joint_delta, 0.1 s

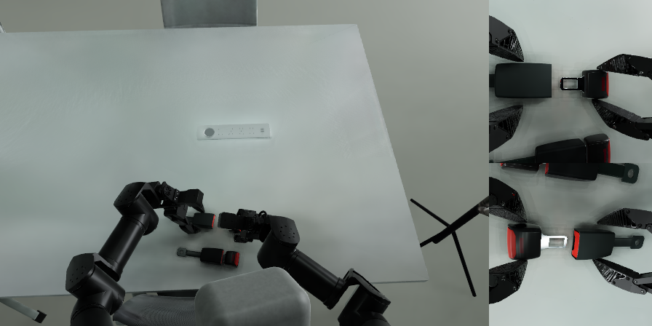R joints -31 -16 54 -92 28 51 48, 488 14 24, 35 35 -87, 94 -16 31, 53. L joints -48 27 -54 -52 -10 -2 -69, 514 138 15, -5 -48 -88, -98 18 -4, 60. Camera 21 8 1271, 50 -2 -87, -4 -100 0

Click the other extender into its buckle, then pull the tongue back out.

R494507505514497499495459 L493489509558517443502501
